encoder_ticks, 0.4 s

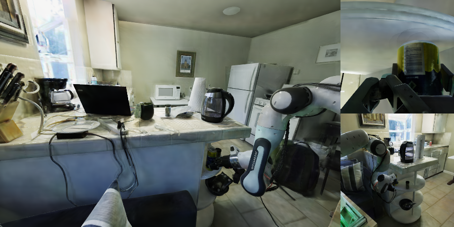R joints -17 69 6 -118 -24 238 -12, 624 0 -262, 79 22 -58, -27 96 0, 59. Camera 134 617 293, 82 -49 -28, -50 -86 4
1854,2830,2121,708,1780,4752,1915,59

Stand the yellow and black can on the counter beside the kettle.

1912,2676,2136,492,1957,4712,1899,19
